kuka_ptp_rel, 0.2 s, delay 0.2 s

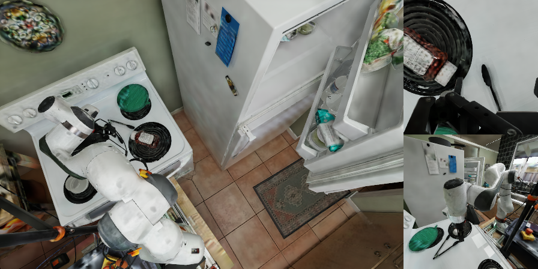R joints 51 14 48 -102 -18 104 33, 579 14 156, -11 -11 -99, 34 93 -14, 88. Camera 50 -181 1073, 28 -20 -94, -59 -81 0

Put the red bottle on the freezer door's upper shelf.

PTP_REL {A1 -0.08, A2 2.43, A3 -0.19, A4 2.71, A5 -2.04, A6 -3.86, A7 -7.99}
GRIP(88.0)
